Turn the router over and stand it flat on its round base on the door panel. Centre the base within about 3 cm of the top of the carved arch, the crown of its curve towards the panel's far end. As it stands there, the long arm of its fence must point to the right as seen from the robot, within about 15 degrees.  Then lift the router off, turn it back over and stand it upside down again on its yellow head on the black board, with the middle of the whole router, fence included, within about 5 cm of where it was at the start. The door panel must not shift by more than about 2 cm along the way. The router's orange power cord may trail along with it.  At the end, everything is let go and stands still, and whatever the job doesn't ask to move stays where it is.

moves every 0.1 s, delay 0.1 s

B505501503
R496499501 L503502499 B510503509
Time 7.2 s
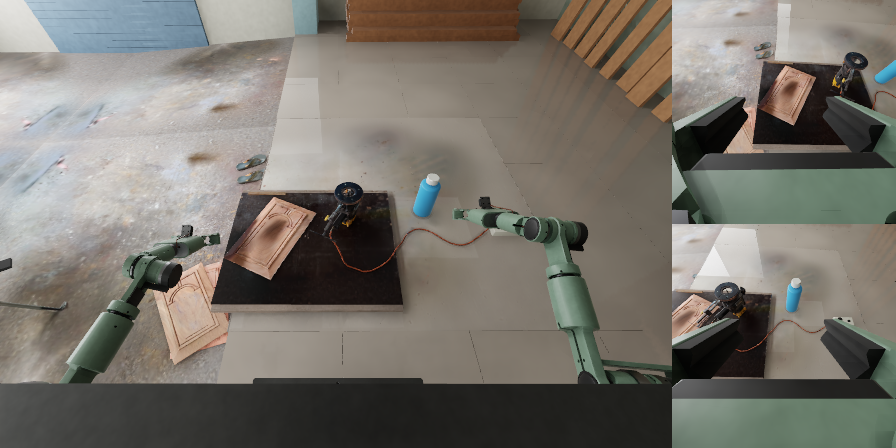C552 R609685410502568574600497501077e612640272 L388699396502568573600496501076e385642256 E500552

R496500501 L504502499 B514505513
R498500501 L502501499 B517506515
R498499501 B518508518
R497499501 B519508518
B519508519
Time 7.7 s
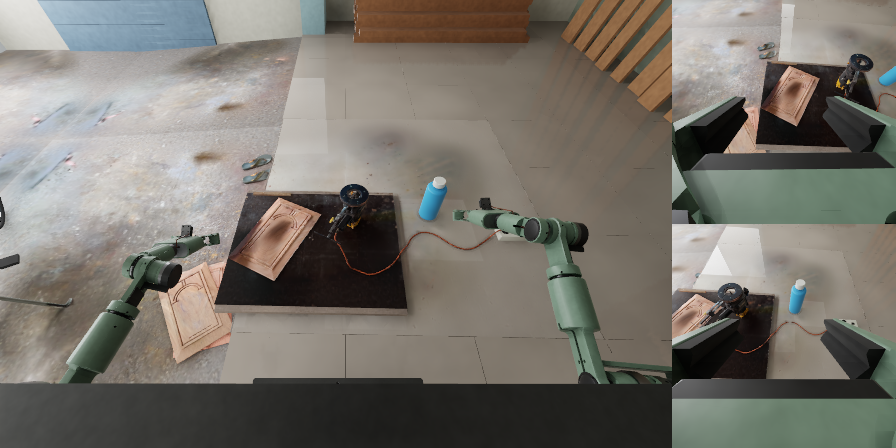C551 R612683411501568574600497501077e616638272 L390696396502568573600496502076e388640256 E500552

B519508519
B519508519
B519508519
B519508519
B518508519
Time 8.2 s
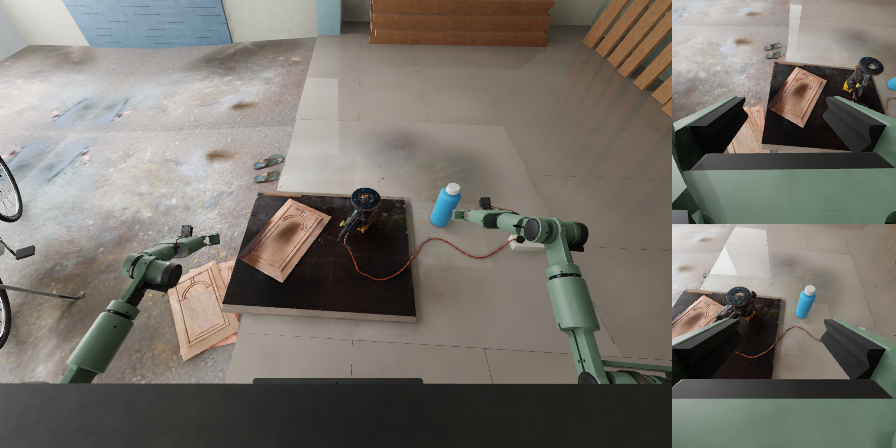C552 R609683410501568574600497502077e613638271 L388696393501568573600496502076e386640253 E500552

B518508519
B518508519
B519508519
B519507519
B519507519
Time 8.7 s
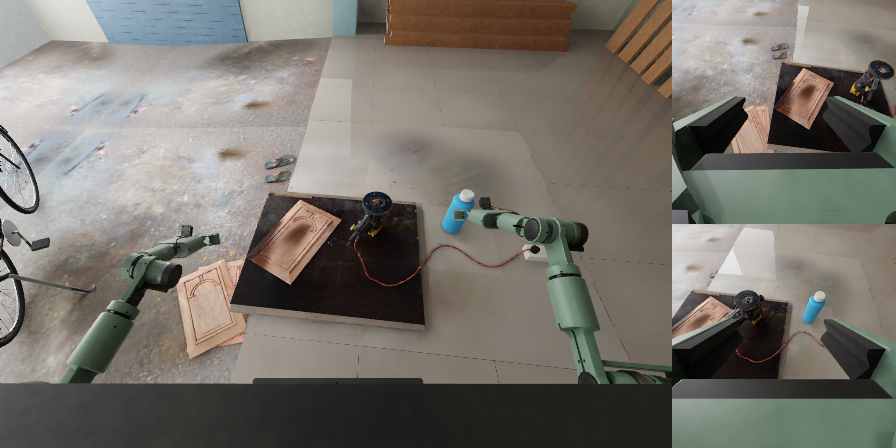C552 R612685408501568574600497501077e615640269 L390698393502568573600496502076e388642253 E500552

B519507519
B519508519
B519508519
B519508519
B519508519
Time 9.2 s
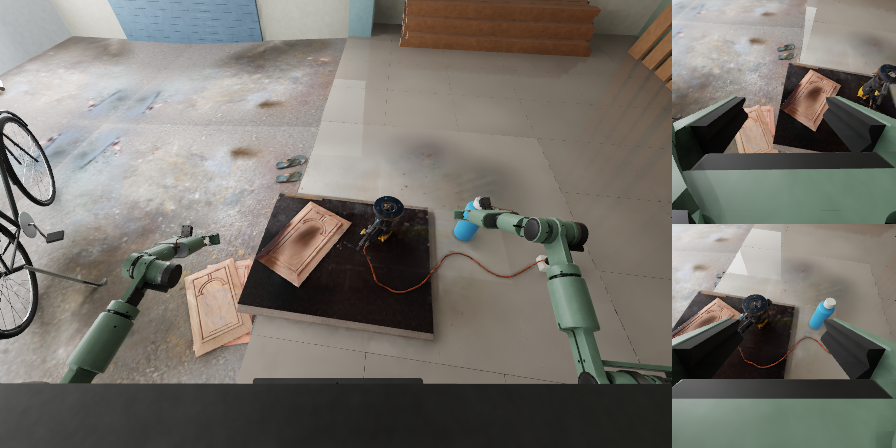C552 R610686412501568574600497502077e615641273 L389700395501568573600496502076e387644255 E500552

B518508519
B518508519
B518508519
B519507519
B519507519
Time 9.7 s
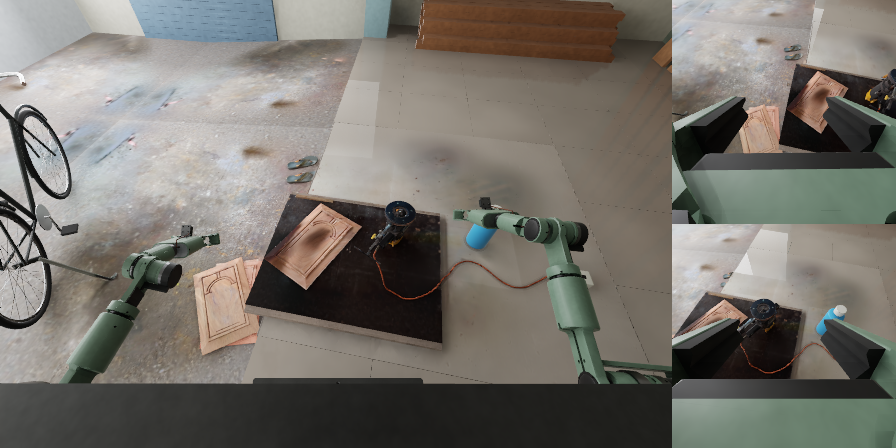C552 R607684408500568574600497503077e614639269 L386698389500568573600496503076e386642249 E500552

B519507519
B519508519
B519508519
B519508519
B519508519
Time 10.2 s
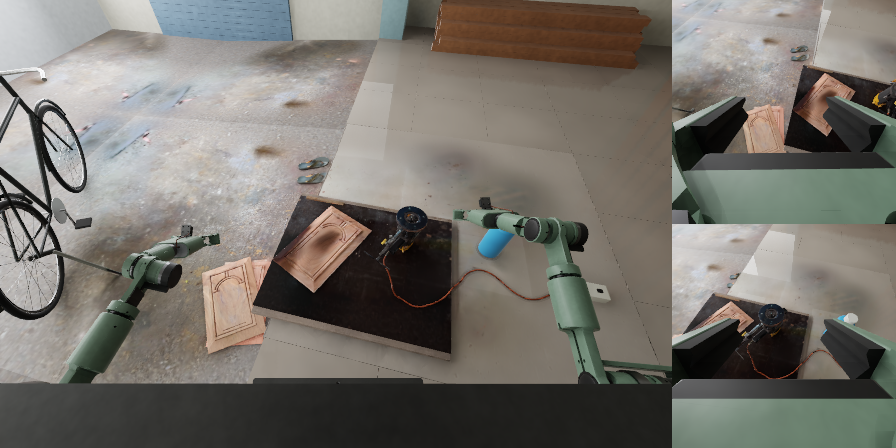C552 R610687409501568574600497501077e614642270 L389700394502568573600496502076e387644254 E500552

B519508519
B519507519
B519507519
B519507519
B519508519
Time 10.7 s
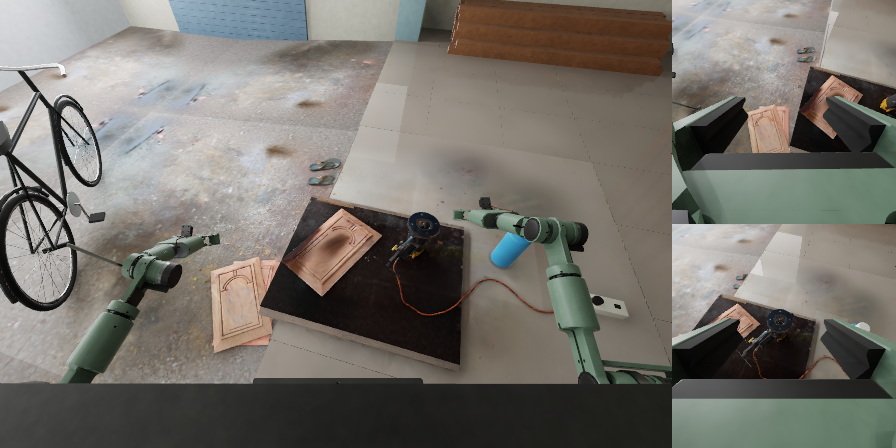C552 R607684413500568574600497503077e613639274 L386697394501568573600496503076e386641254 E500552

B519508519
B519508519
B519507519
B519507519
B519507519
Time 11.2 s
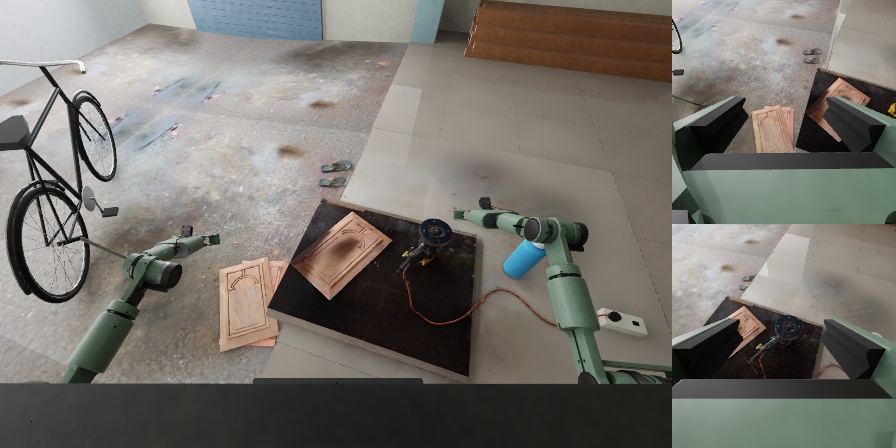C551 R608685411502568574600497500077e611640272 L386698397502568573600496501076e383642257 E500552

B519508519
B519508519
B519508519
B519507519
B519507519
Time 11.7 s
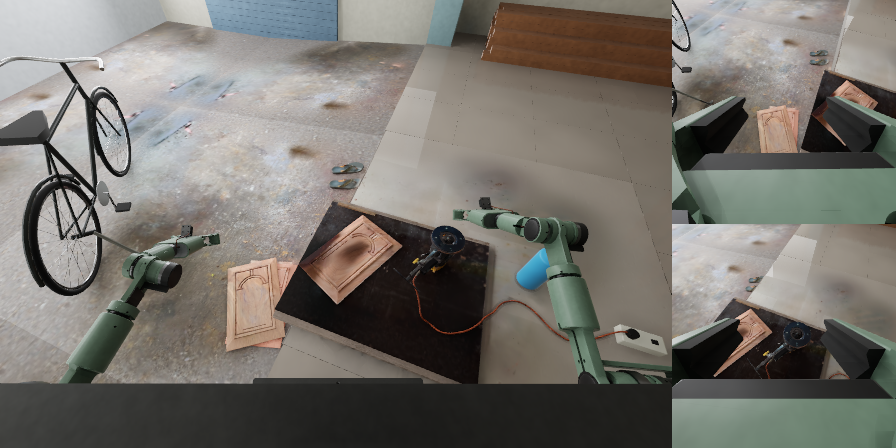C551 R609685416501568574600497501077e613641277 L388699401502568573600496502076e386643261 E500552

B519507519
B519507519
B519508519
B519508519
B519508519
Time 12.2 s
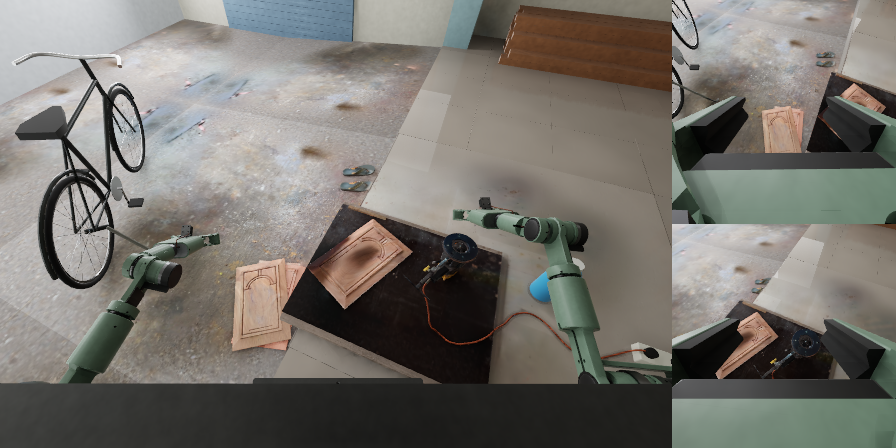C552 R608688411501568574600497501077e612643272 L387702395502568573600496502076e384645255 E500552

B519507519
B519507519
B519507519
B519507519
B519507519
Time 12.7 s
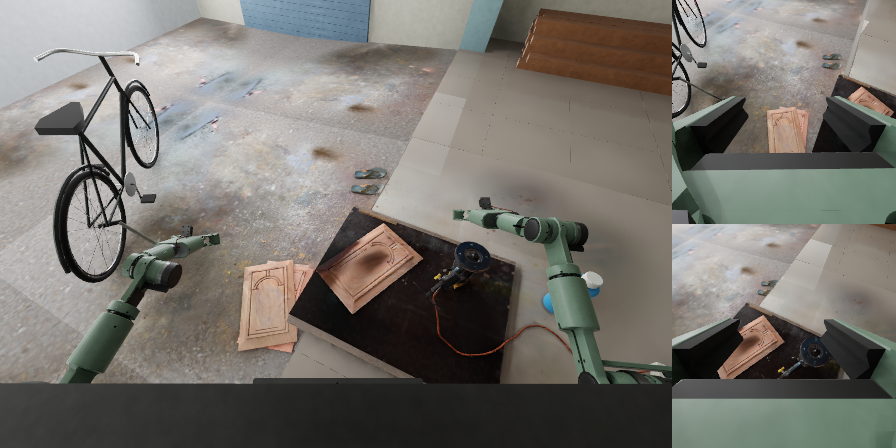C552 R608689405502568574600497501077e612644266 L387702391502568573600496501076e384646251 E500552

B519507519
B519507519
B520507520
B520507519
B520507519
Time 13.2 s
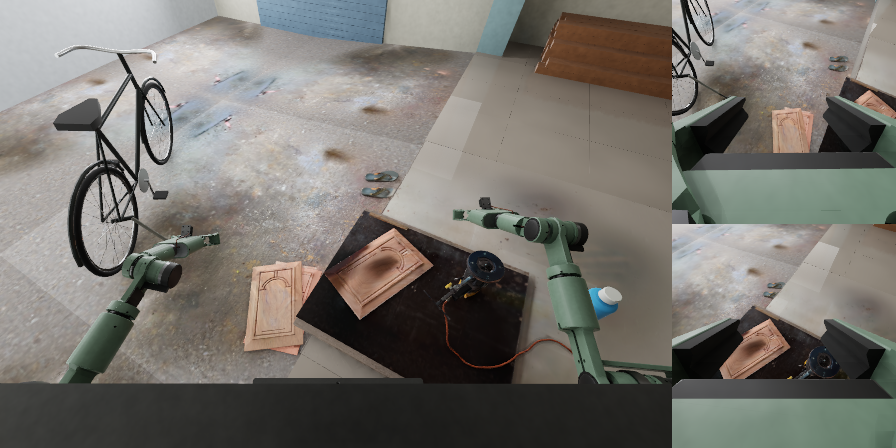C552 R607684410501568574600497502077e612639271 L386698394501568573600496502076e384641254 E500552

B519508519
B519508519
B519508519
B519507519
B519507519
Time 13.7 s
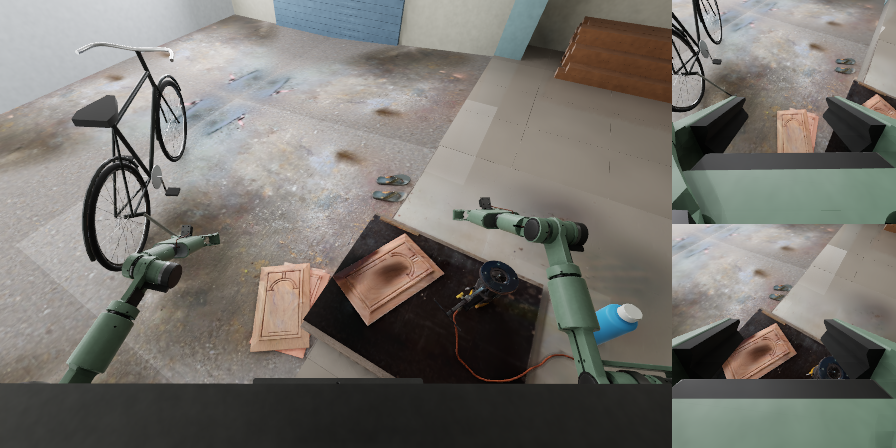C552 R609686410502568574600497501077e613641271 L388699395502568573600496501076e385643255 E500552

B519507519
B519507519
B519507519
B519507519
B515505514
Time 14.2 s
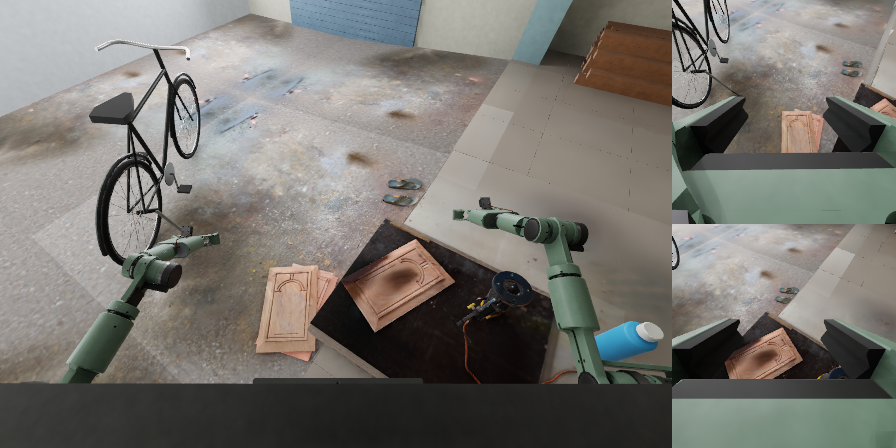C551 R615680411501568574600497501077e619636271 L394694395502568573600496502076e391638255 E500552

B510503509
B506502506
hold
hold
hold
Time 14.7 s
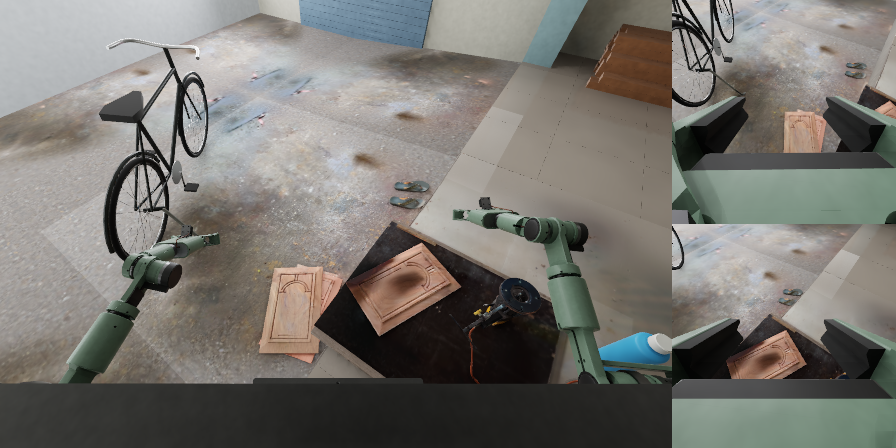C552 R607684412502568574600497500077e610639273 L386698399502568573600496501076e382642259 E500552

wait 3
B506499500
B510497500
B514496500
B516495500
B517495500
B513496500
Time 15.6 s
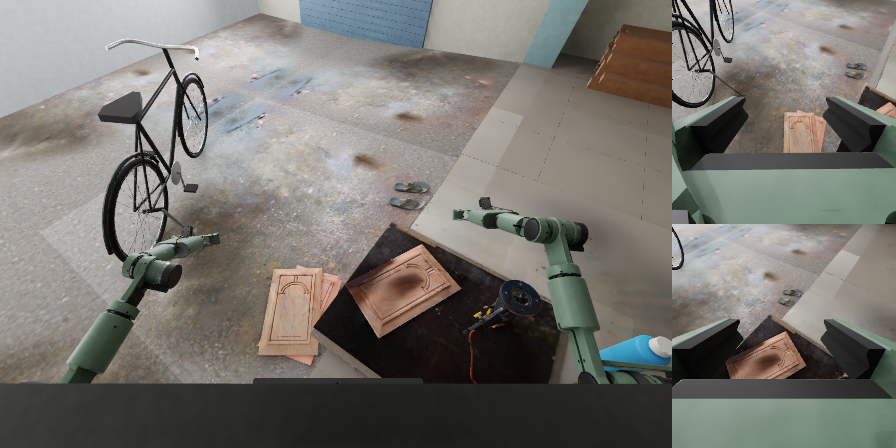C551 R612683409501568574600497501077e616639269 L391697393502568573600496502076e388641253 E500552

B509498500
B505499500
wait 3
R501500500e500500500
R505502500501502501500e500500498
R510503500502505503500e501501495
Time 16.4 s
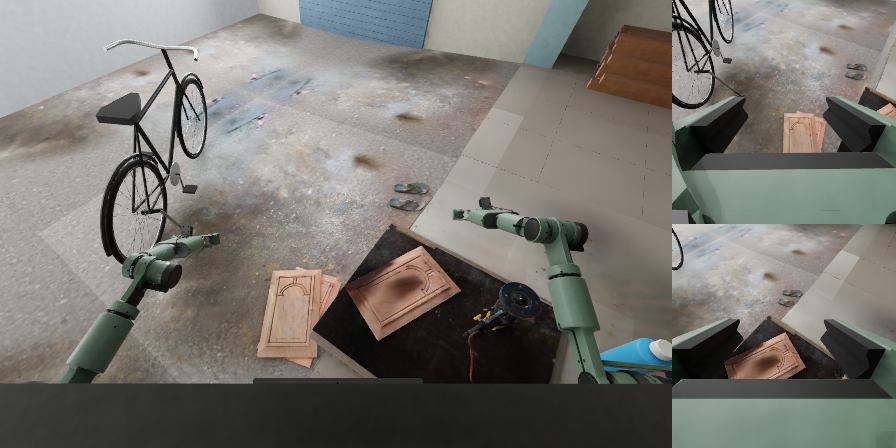C552 R609685405503567574600497499077e610640266 L387699394503568573600496500076e382642254 E500552

R514503500503507504500e501501494
R519506498503509504500e501501491
R523507497504511505500e501502489
R526507496505513506500e501502487
R530508494506514507500e501502485
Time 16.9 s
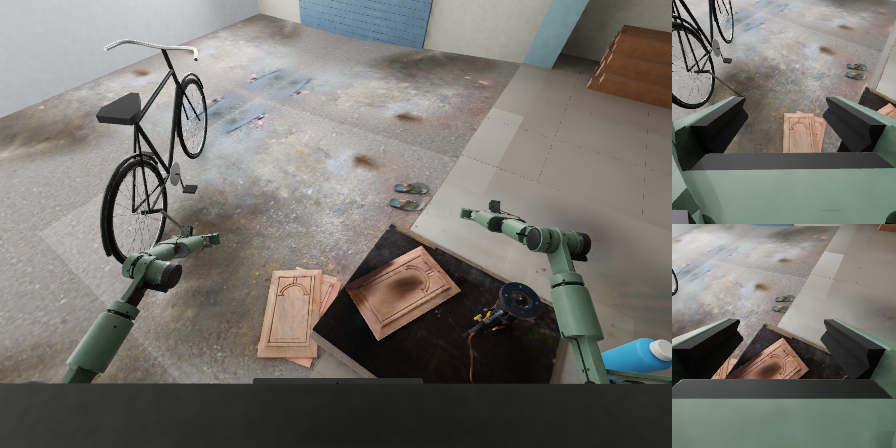C552 R618687405510562578598506482077e611641261 L387699394503568573600496500076e382642254 E500552

R533508492507514508500e501502483
R535508490509515508500e501502481
R537507487510515509500e502501480
R537506485510514509500e502501480
R538506482511515510500e501500479
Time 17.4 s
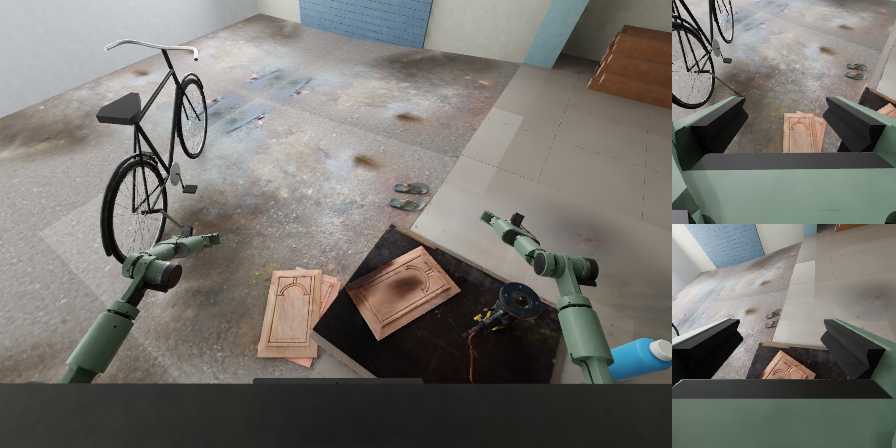C552 R636690400523552583587527459077e611642252 L387699394503568573600496500076e382642254 E500552

R536504480512514510500e501500478
R536504476513513510500e502499477
R534502474513511510500e502499476
R532502472513510510500e501498476
R529500471514509512500e501497476
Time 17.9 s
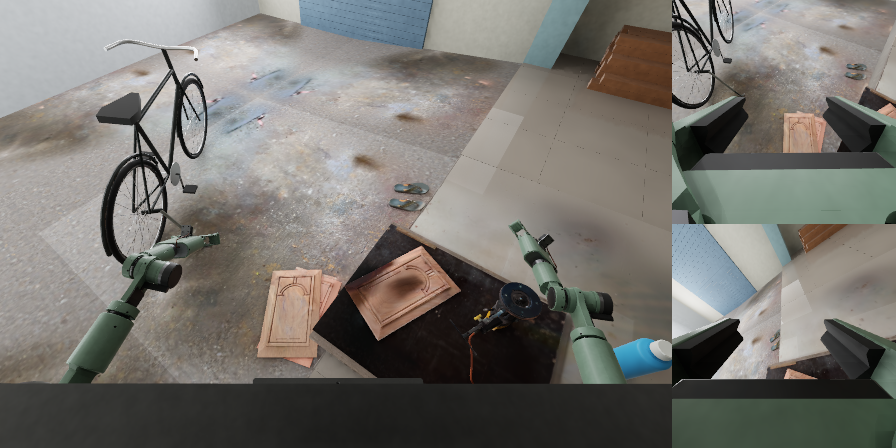C552 R655691388535536586567555450077e612641240 L387699394503568573600496500076e382642254 E500552

R525499468514507511500e501497475
R522498467514506512500e500496476
R519498466514504512500e500496476
R515497466513502510500e500495477
R512497465512501511500e500495478
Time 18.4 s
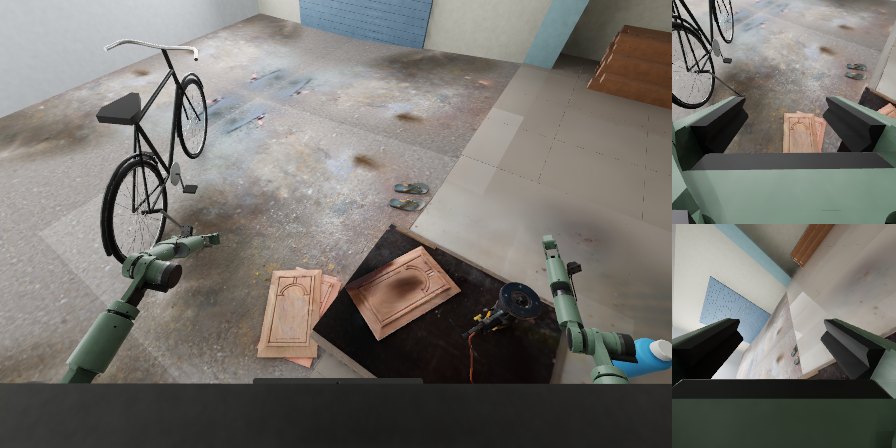C552 R666689372538520590546580463077e612639228 L387699394503568573600496500076e382642254 E500552

R508496466512500512500e500494478
R505497466511499512500e501494480
R503497466510498512500e500494480
R500496468509497511500e500494482
R499497468508496511500e500494483
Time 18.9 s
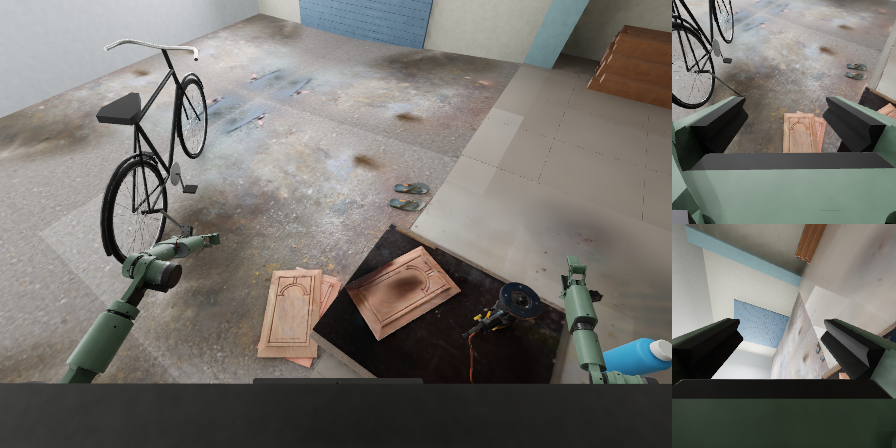C552 R669687354533508594526595483077e612636217 L387699394503568573600496500076e382642254 E500552

R498497470507496510500e500494484
R496497473506497509500e500494486
R495498475505497509500e500494487
R496498479504496508500e500495489
R497498482503497507500e500496491
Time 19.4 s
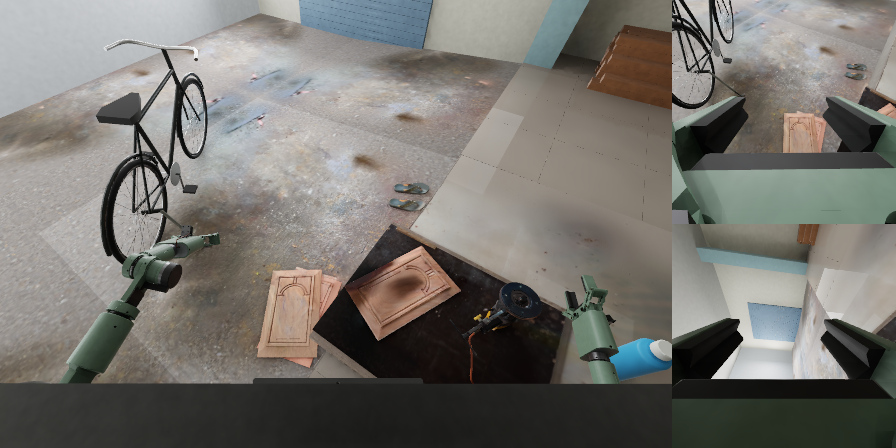C552 R666686340526502597508600496077e612633209 L387699394503568573600496500076e382642254 E500552

R497499486502498505500e500497493
R497499490502498504500e500498495
R499499494e500499498
R501500497e500499499
hold
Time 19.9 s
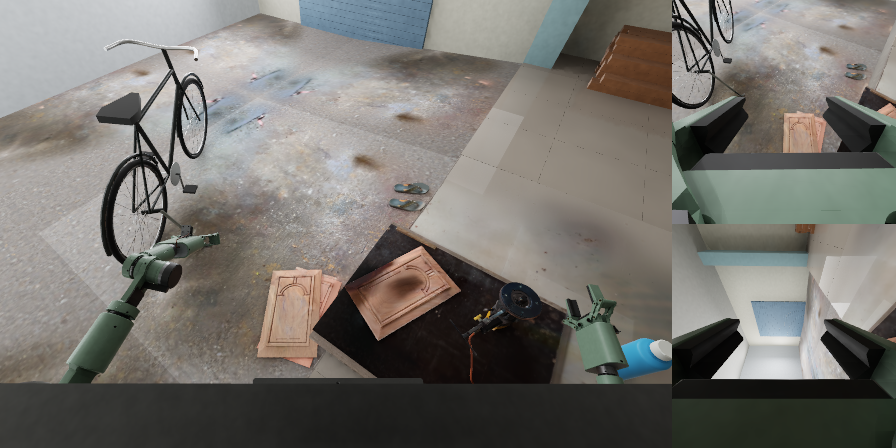C552 R665685334522500598500600500077e612632206 L387699394503568573600496500076e382642254 E500552

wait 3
L503505503501500500500
L506510505502501500500
L506511506502501500500
L506511506502501500500e495499503
L506510506503501499500e493499502
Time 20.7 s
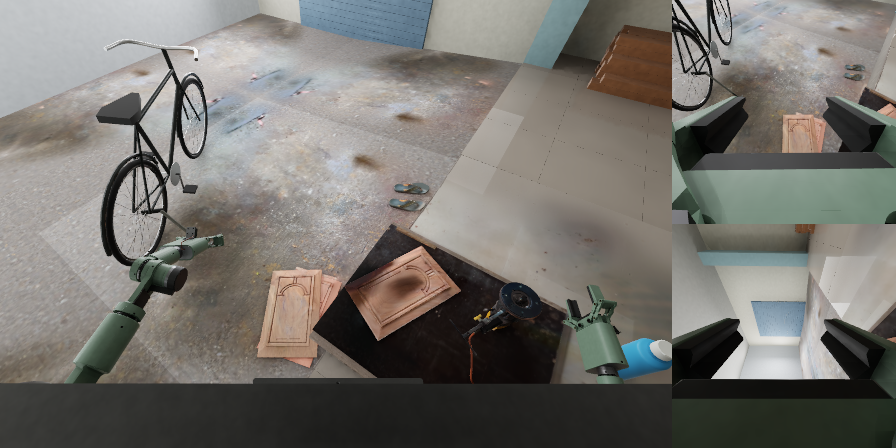C552 R665685334522500598500600500077e612632206 L390703396504566575600495499076e384642254 E500552

L505511506503502500500
L505510505
L505510506502501500500
L505510507
L506511506502501500500
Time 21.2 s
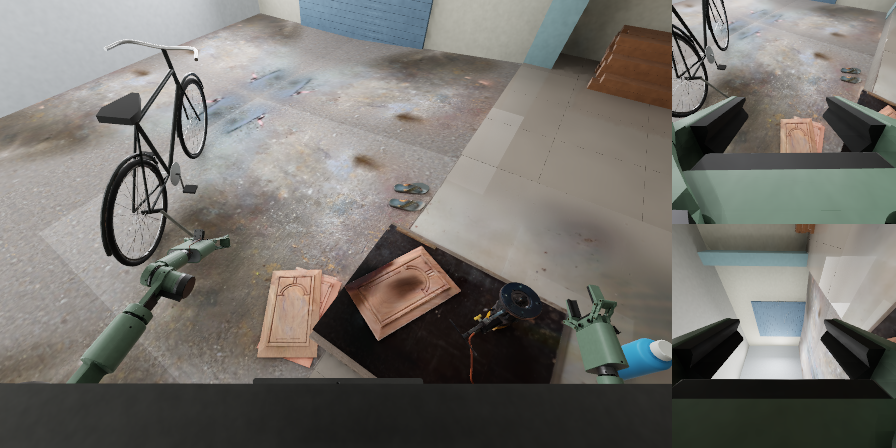C552 R665685334522500598500600500077e612632206 L393708399506563577600495496076e383642256 E500552

L506510506503501499500e499500505
L506511506503501499500e499499505
L507511506
L506509506502501500500
L506509506503501500500
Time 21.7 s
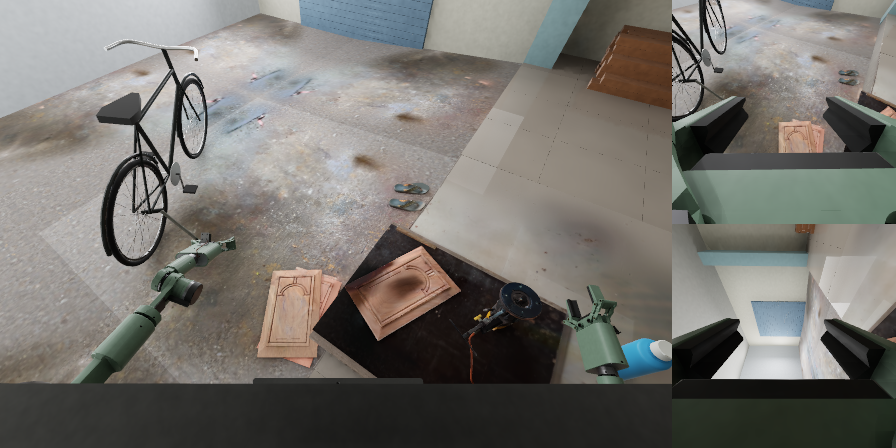C552 R665685334522500598500600500077e612632206 L396714402508560580600494494076e386642259 E500552

L506511506503501500500
L507510507
L506510506502501500500
L507510507503501500500
L507511507503501499500
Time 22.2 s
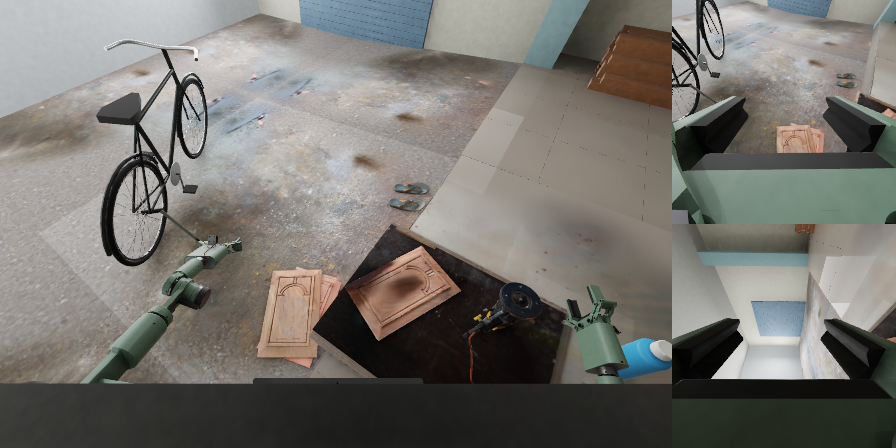C552 R665685334522500598500600500077e612632206 L399720405509556582600494492076e391642263 E500552

L507509507e508499511
L506508506502501500500
L507509506503501500500
L507510507503501500500
L506510507
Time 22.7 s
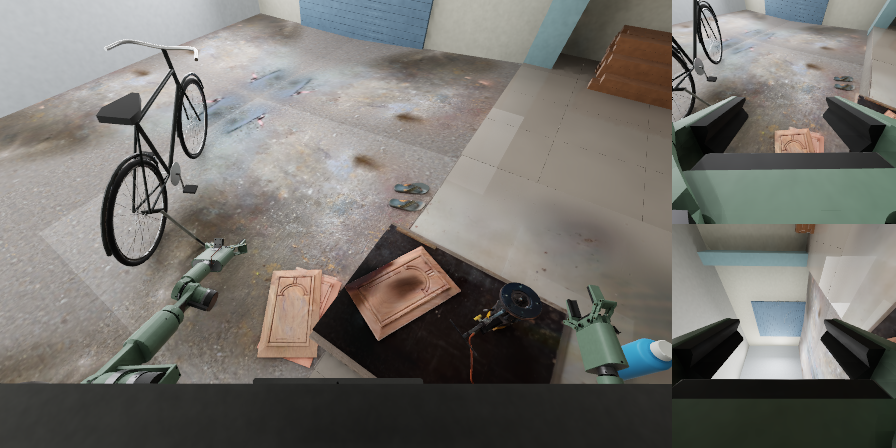C552 R665685334522500598500600500077e612632206 L402726408511552585599494490076e397642269 E500552

Re505498498 L507509507502501499500
Re505498498 L507510507503501499500
L505509507
L506508508502501499500
L506509507503501499500
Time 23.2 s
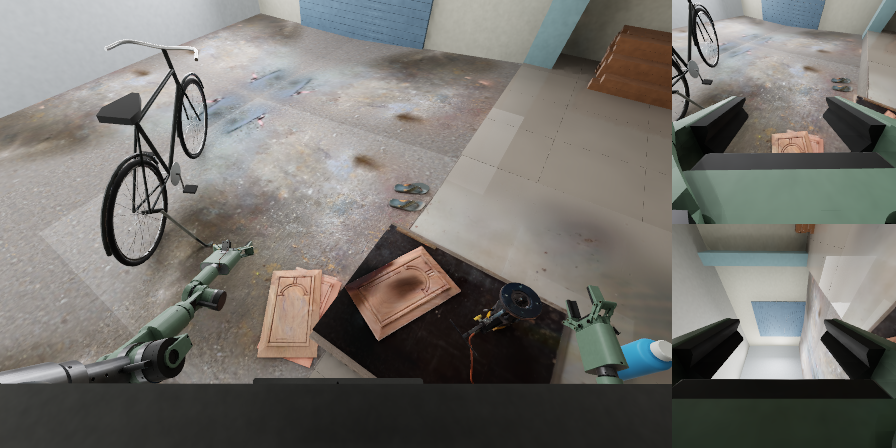C552 R664685334522500598500600500077e612631206 L406732410513549586599494488076e400639279 E500552

L505509508503501500500
L506508509503501499500
L505508509
L504506511503500499500
L505510507
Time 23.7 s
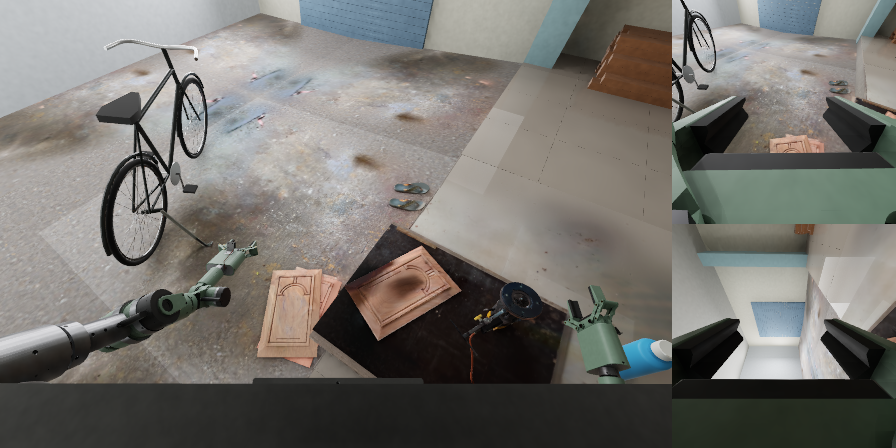C552 R665685334522500597500600500077e613632205 L409736415515545588599494486076e396635294 E500552

R499507500 L504511504502501500500
R499509500 L504508504
R500509500 L504508504501501500500
R500509501 L504505506502500499500e509522488
R500510501 L503508504e512528481
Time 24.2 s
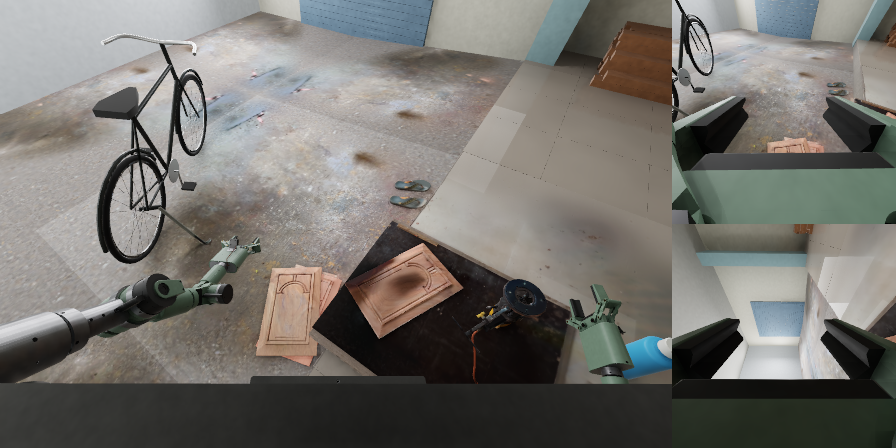C552 R667683338521501598500600499077e616630208 L412732420515541590599494486076e397631301 E500552

R500509500 L505511500501501501500
R500508500 L504509502501501500500
R499508501 L504507504502501500500
R500508501 L502504507
R500510500 L503508505502500499500
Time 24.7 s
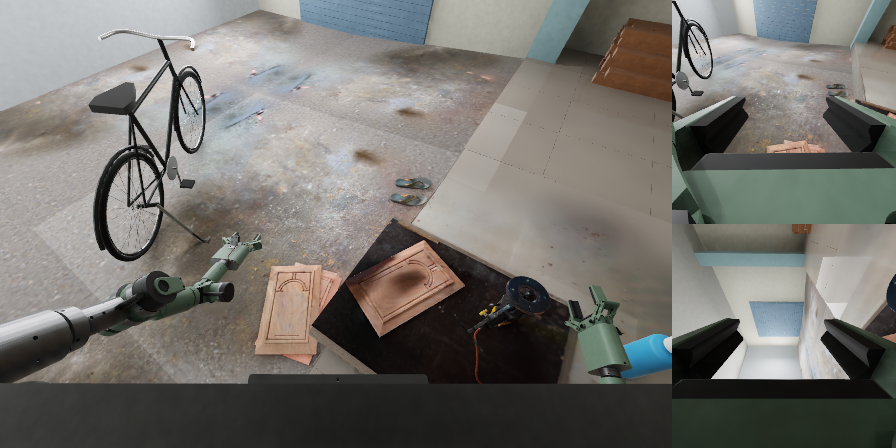C552 R669684338521501598500600499077e619630208 L416730419516539591599495485076e400631300 E500552

R500508501 L504508504
R500510501 L504509503501501500500
R500508501 L504508503502501500500
R500508500 L503507504
R500508500 L503507504501501500500
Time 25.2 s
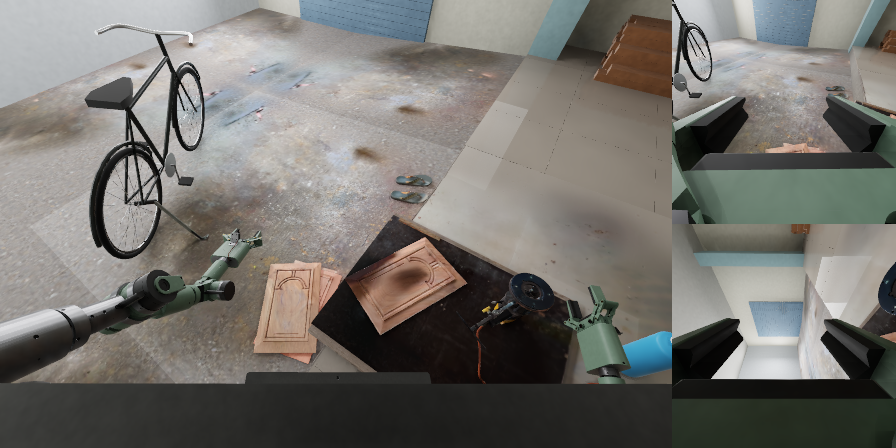C552 R671690343519501598500600499077e624637212 L418733422515537592599494486076e403637301 E500552

R500508501 L504507504
R500509501 L504508504502501500500
R500509501 L504508504
R500511500 L504508504502500500500
R500509501 L504508503
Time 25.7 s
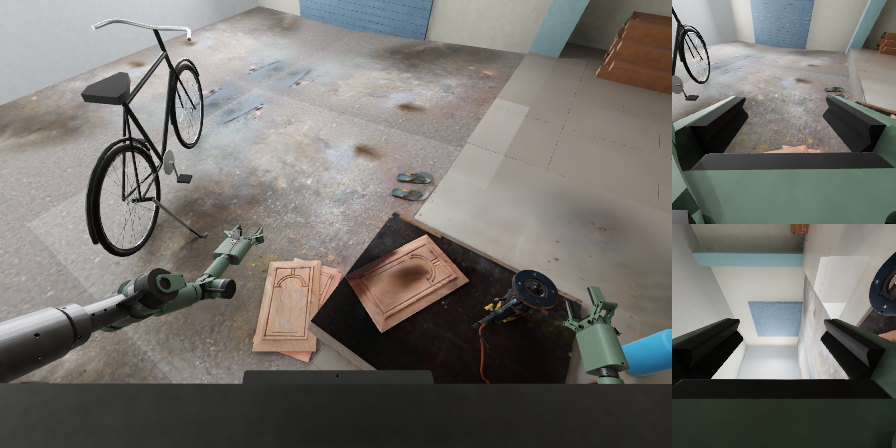C551 R663684335523501597500600499077e611630207 L416723426520535592598495480076e394629305 E500552

R500508501 L504508503501501500500
R500508501 L503507504502501500500
R500509500 L504507504
R501509500 L504508504501501500500
R501509501 L504508504502501499500
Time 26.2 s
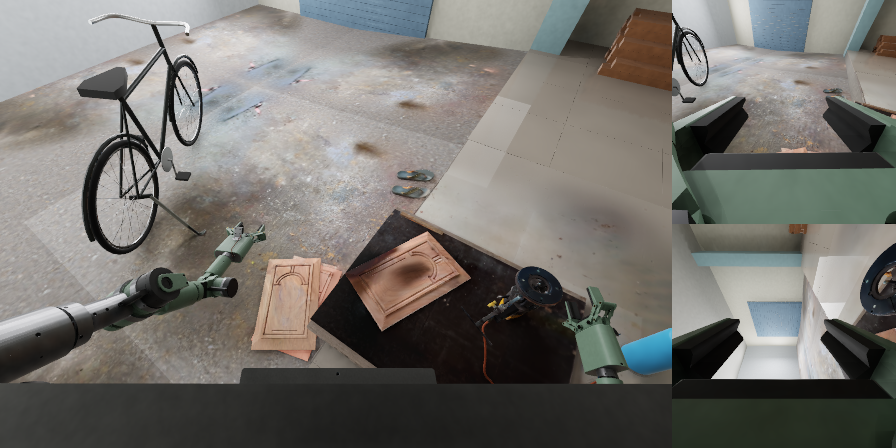C552 R667688335521501598499600499077e617633207 L421723424520532593598495481076e400632301 E500552

R500510501 L504508504e503517498
R500510501 L504508504501501500500
R500507501 L504507503
R500508500 L503508503502500500500
R500508500 L503507504
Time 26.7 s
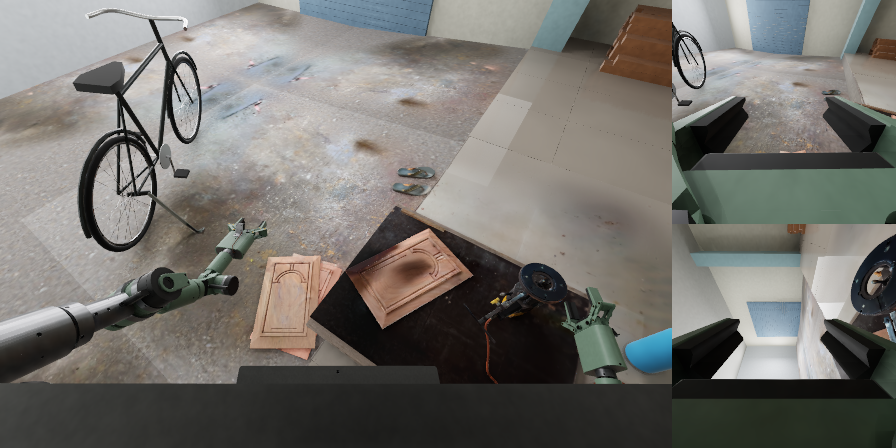C552 R668689335521501598499600499077e618634207 L423720425521529593598495479076e402632300 E500552

R500510500 L504509504501501500500
R501509501 L504508504502501500500
R501510501 L504508504
R500510501 L504508504501501500500
R500508501 L504507504
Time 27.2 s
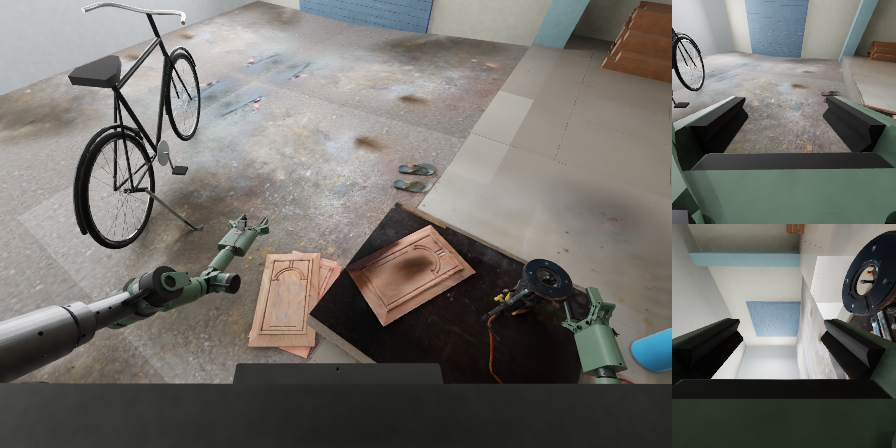C552 R667688333522501597499600499077e615633206 L426716428523527593597495477076e401631302 E500552

R500508501 L504507503502501500500
R501509500 L504507503
R501510500 L504508504502500500500
R501509501 L504507505
R500509501 L504508504501501499500
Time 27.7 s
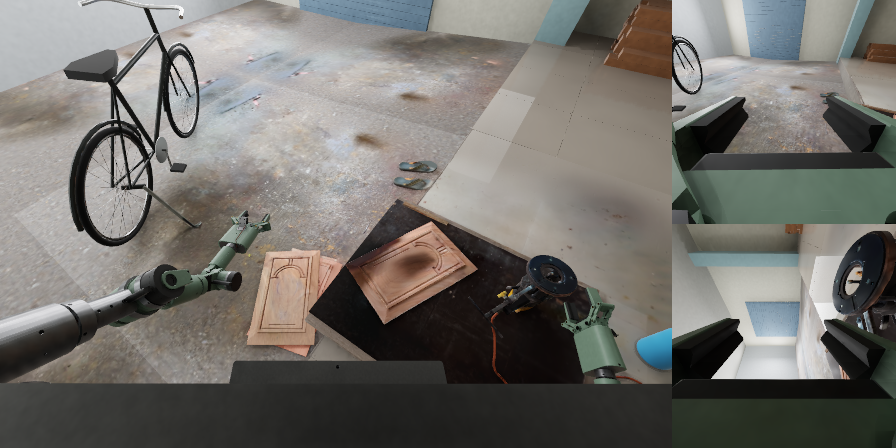C552 R666688334522501597499600499077e614632207 L427712431525524594597496476076e401630304 E500552

R500509501 L503508504502501499500
R500509500 L503508503
R500508500 L504508503501501500500
R501508501 L504507504
R501510501 L504507505502501500500
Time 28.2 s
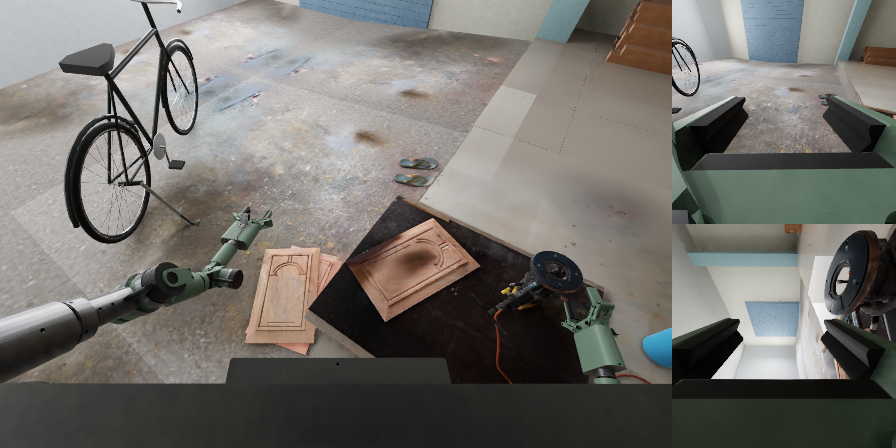C552 R667686335522501598499600499077e616630208 L429706432525522594597496475076e402627304 E500552

R501510501 L504507504e503517498
R500510500 L504508504502500500500
R500509500 L503507504
R500510500 L504508503501501500500
R501508501 L503508503
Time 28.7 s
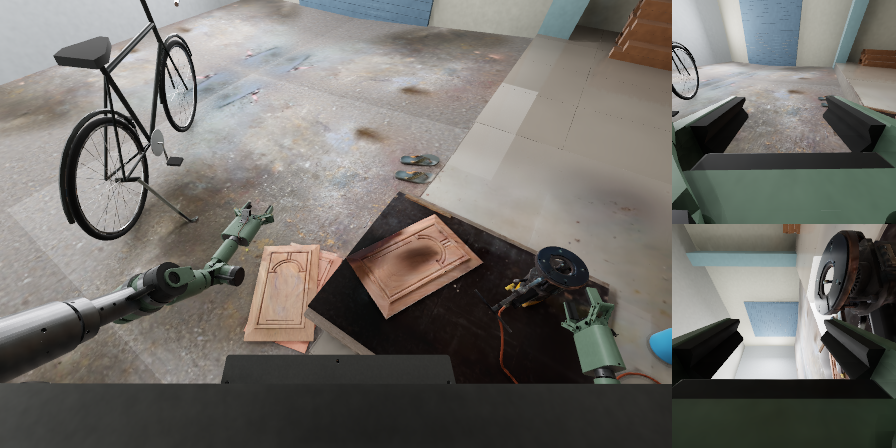C552 R668687338522501598499600499077e617632211 L432704438526519595596496474076e404628307 E500552

R501509501 L503508504502501500500
R500509500 L504508504
R500510500 L505509503502501500500
R501509501 L504508504
R500509501 L504508504
